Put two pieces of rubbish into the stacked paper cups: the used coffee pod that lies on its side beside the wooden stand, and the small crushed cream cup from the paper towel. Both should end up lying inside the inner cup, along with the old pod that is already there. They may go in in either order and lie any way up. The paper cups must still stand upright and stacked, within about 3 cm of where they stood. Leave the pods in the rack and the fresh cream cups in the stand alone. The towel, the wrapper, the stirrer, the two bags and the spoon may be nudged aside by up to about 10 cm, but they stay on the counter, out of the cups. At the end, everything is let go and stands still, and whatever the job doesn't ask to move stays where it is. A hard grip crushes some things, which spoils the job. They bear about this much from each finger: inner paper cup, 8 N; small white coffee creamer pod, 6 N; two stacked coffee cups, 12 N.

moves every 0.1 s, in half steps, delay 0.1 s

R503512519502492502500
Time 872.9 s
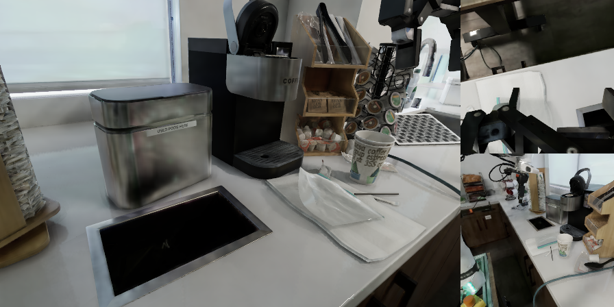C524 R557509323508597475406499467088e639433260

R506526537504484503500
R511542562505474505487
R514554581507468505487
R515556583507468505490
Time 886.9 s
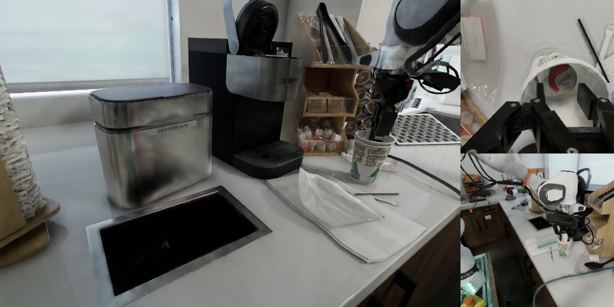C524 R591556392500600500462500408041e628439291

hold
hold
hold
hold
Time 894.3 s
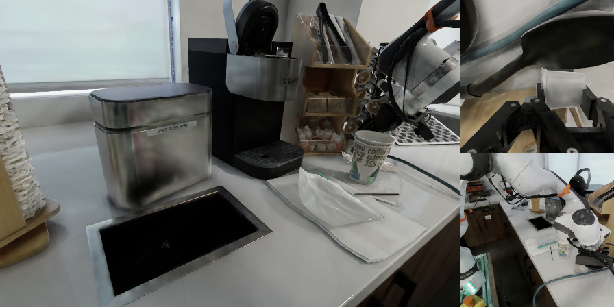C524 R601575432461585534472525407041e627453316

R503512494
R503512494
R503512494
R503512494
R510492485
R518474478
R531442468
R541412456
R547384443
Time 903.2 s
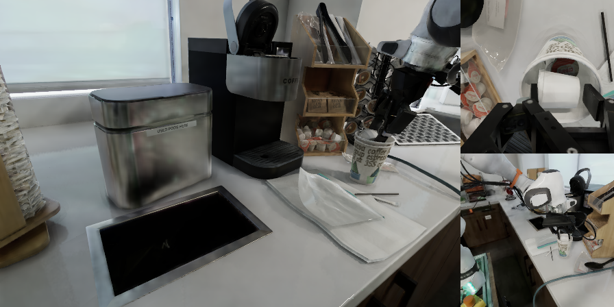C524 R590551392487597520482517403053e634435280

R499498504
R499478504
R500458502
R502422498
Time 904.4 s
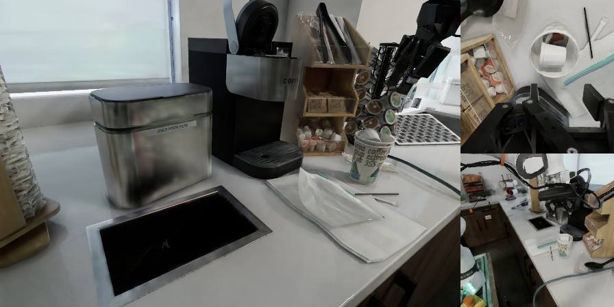C524 R592521389485597519484517403053e639433265

R506508501501506496500
R504508503
R502508502
R500508502
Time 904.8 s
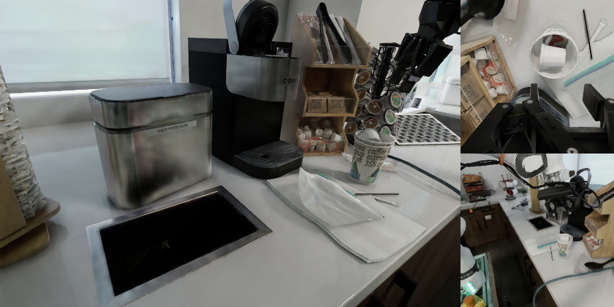C524 R592521389486597520483517403053e640433265

R500508502
R498506500
R496504499
R496502501
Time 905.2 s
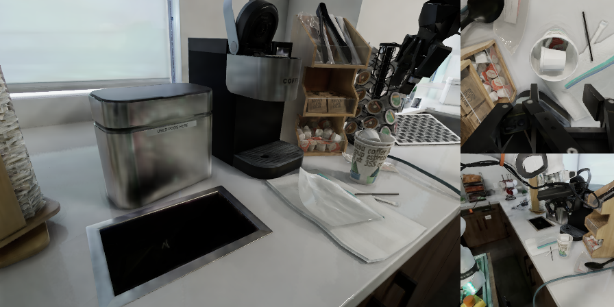C524 R593521389487597519481517403053e640433265

hold
hold
hold
hold
hold
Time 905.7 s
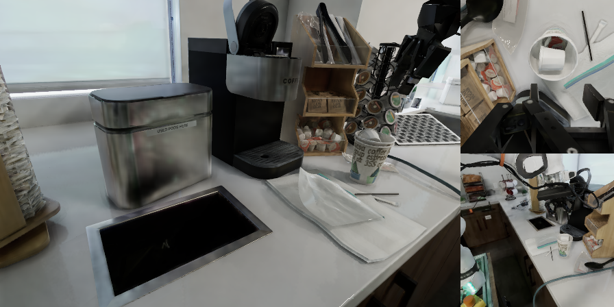C524 R592522389487597519481517403053e640433265

hold
hold
hold
hold
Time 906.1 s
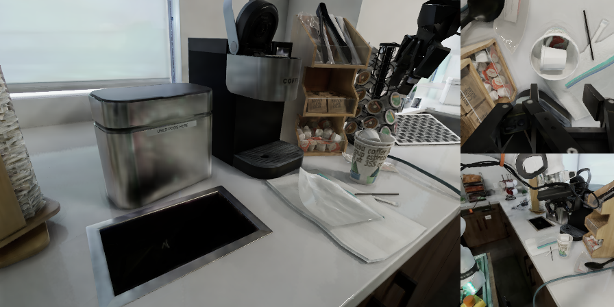C524 R592522389487597520481518403053e640433265

hold
hold
hold
hold
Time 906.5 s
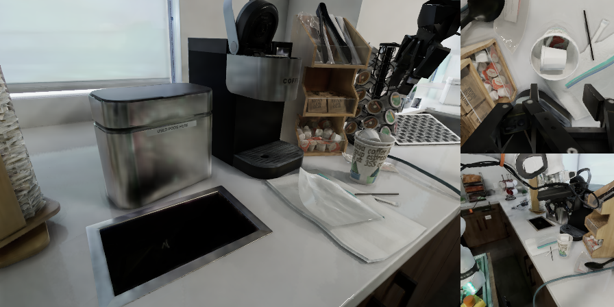C524 R592522389487597520481518403053e640433265

hold
hold
hold
hold
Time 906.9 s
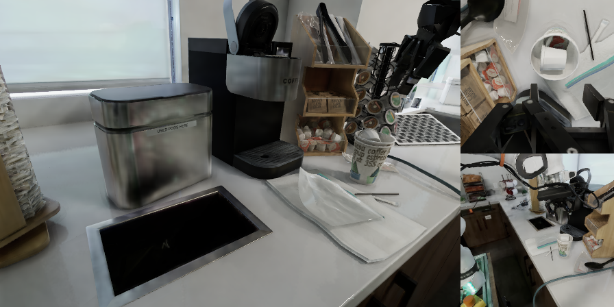C524 R592522389487597520481518403053e640433265

hold
hold
hold
hold
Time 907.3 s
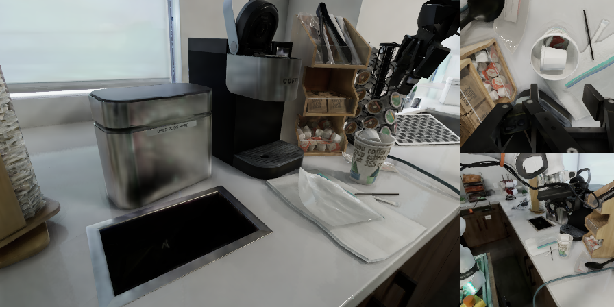C524 R592522389487597520481518403053e640433265

done
